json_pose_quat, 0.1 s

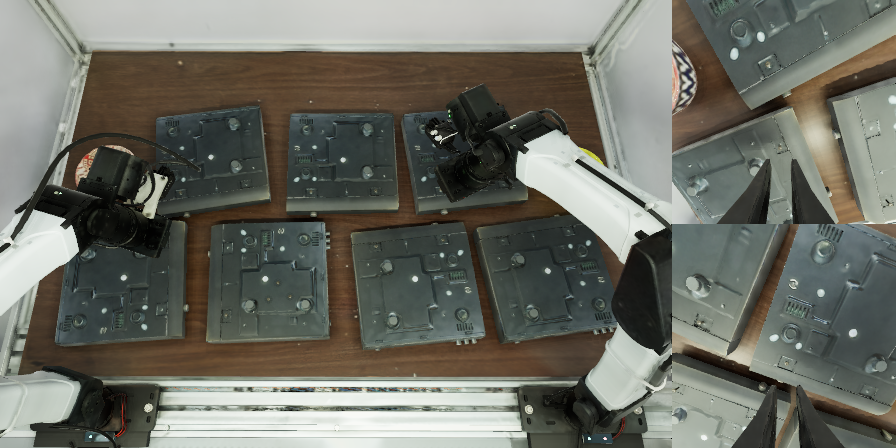R 377 -199 85, 20 14 -97, 47 -88 -3, 17. L 280 316 80, 23 -7 -97, -31 -95 -1, 18. Camera -1 6 861, 36 0 -93, 0 -100 0
{"right": {"position": [0.377, -0.199, 0.085], "rotation": [0.043, -0.962, -0.241, -0.117], "gripper": 0.017}, "left": {"position": [0.280, 0.316, 0.080], "rotation": [0.014, 0.980, -0.158, 0.120], "gripper": 0.018}}

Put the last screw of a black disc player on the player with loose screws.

{"right": {"position": [0.384, -0.196, 0.067], "rotation": [0.029, -0.962, -0.243, -0.118], "gripper": 0.018}, "left": {"position": [0.279, 0.321, 0.067], "rotation": [0.015, 0.984, -0.132, 0.121]}}
